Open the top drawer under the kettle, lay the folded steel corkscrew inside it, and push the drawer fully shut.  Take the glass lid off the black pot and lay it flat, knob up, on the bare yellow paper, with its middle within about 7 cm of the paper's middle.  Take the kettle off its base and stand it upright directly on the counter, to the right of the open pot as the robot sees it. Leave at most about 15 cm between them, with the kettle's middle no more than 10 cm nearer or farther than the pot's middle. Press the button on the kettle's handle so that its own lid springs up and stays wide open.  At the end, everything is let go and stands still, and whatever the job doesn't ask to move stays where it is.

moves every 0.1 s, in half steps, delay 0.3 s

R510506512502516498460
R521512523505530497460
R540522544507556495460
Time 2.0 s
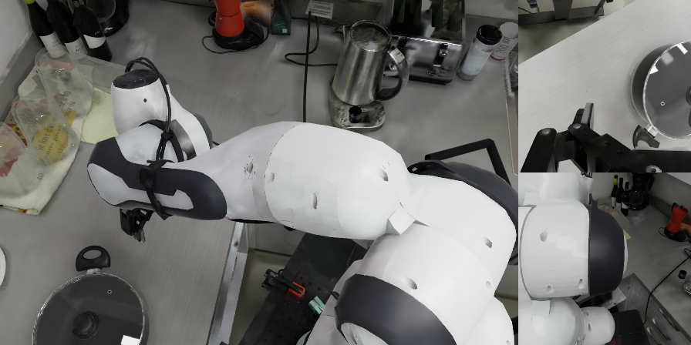C561 R447709330495595470438473426088e537602279

R556528559509574491460
R570530571514590490460
R580530576516600490464
R582530577518606488474
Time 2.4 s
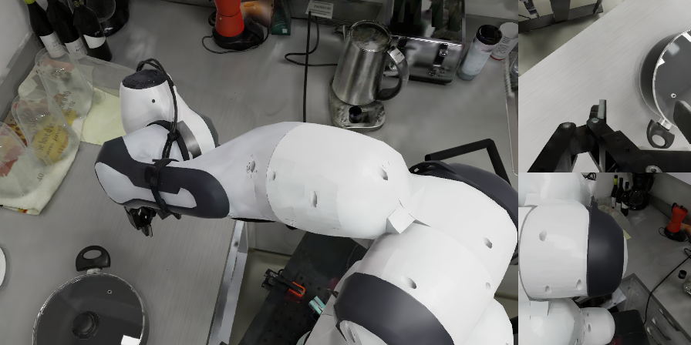C561 R449711334493596472426476438061e537602279

R584532575518608488484
R582532573518608488493
R582532573516608488500
R582534573516608488500
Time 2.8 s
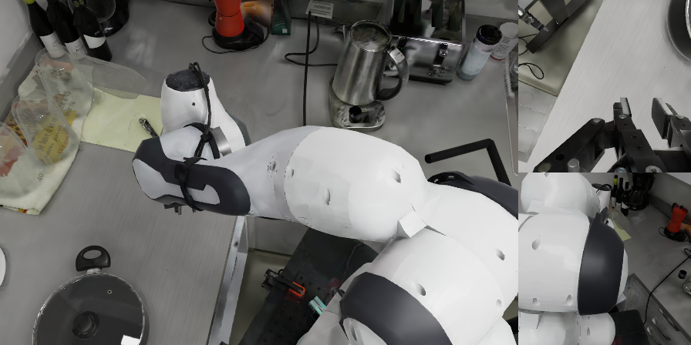C561 R460717346487598483403483480024e539602277

R582534573514610488500
R583536567512610490500
R583540565509610493500
R585544557506610499500
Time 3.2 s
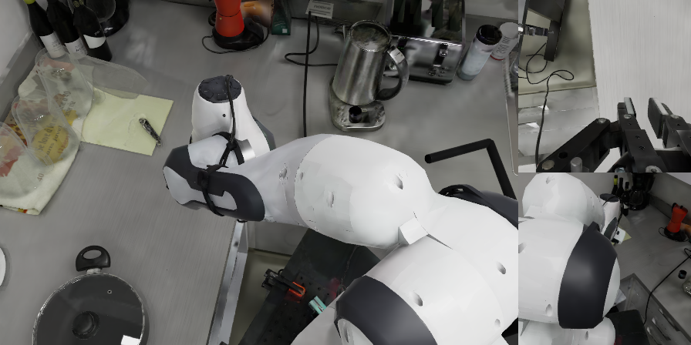C561 R472723358487599497407489534020e539602274

R587548551504610503500
R589550541499610506500
R590550535499608510500
R589550529498608514500
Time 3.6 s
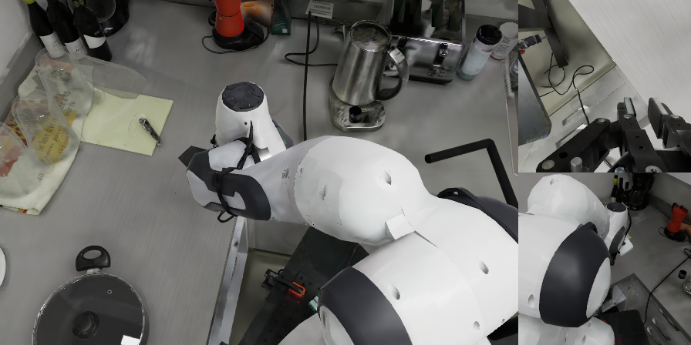C561 R484729367491599507439489579020e536601274

R587550525497610520500
R588550523497610522500
R590550523495610521500
R590550521495610523500
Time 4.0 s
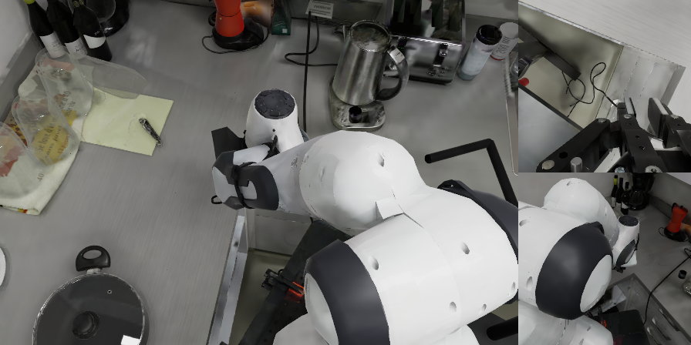C561 R497736372491599511490488599020e534601278

R588550521495610523500
R588552521496610526500
R586552519494608525500
R584552518494606527500
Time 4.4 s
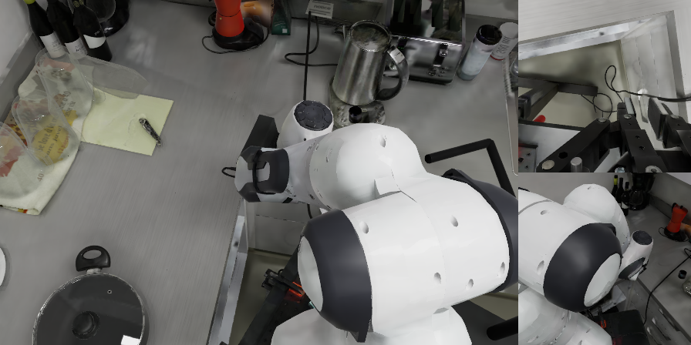C561 R510743375486598515545493589020e533602284

R580552518496604530500
R575550523497602532500
R577550527499602534500
R579550530499602534500
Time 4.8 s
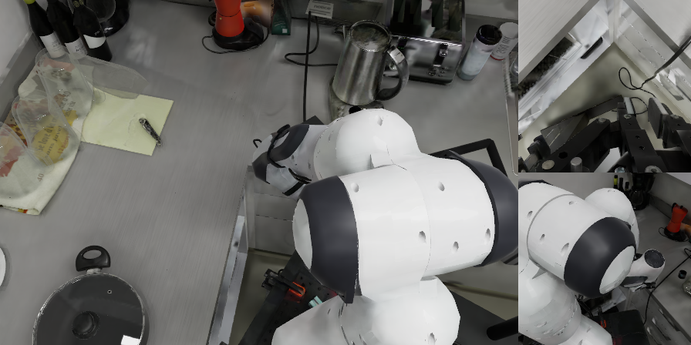C561 R524750376482596521586505551020e532603292

R578552532499600536500
R578552534500598538500
R580552536502600539500
R582558536504600541500
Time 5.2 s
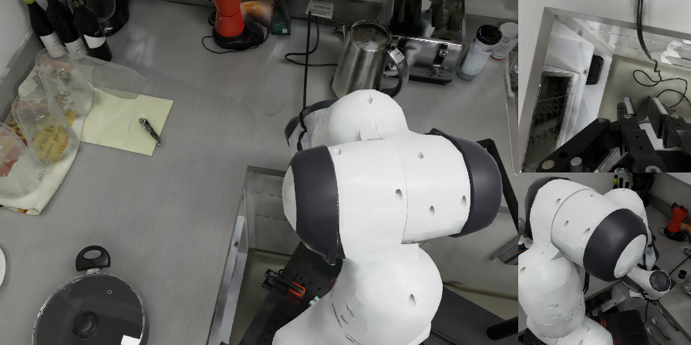C561 R534757377479593530597522499020e530605301

R579562538506598541500
R579570538508598542500
R577576538508600542500
R575582539510598542500
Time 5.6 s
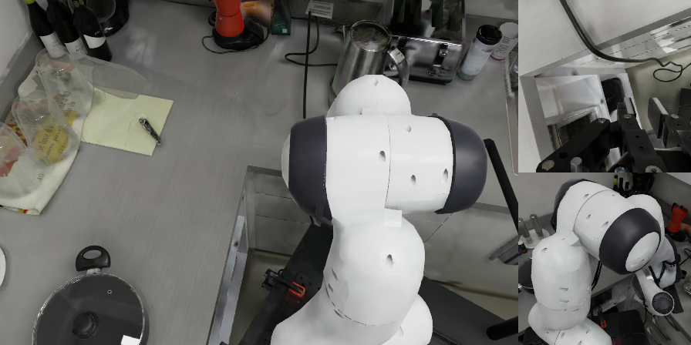C561 R545765379478589541578541453020e531609312

R573588539510596542500
R571590539511584536500
R567592538512572530500
R561592539515556522500
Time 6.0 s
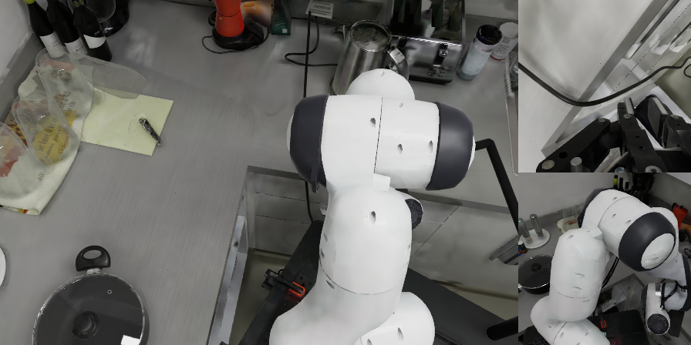C561 R555775382483582555535557426020e533616324

R557592539516544516500
R553592538517532511500
R553592538515526506500
R538568530512518504500
